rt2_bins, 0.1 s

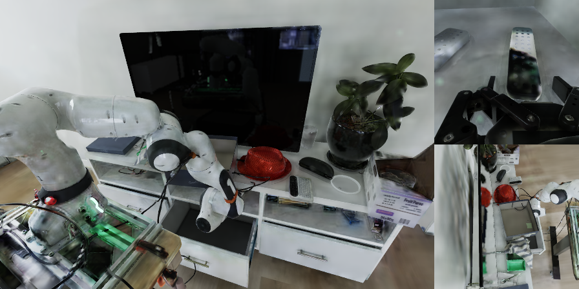R 540 -276 299, 90 1 -44, 1 -100 0, 87. Camera -185 -631 1190, 72 43 -55, 48 -88 -7

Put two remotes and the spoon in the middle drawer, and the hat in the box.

0 128 128 130 128 128 127 118
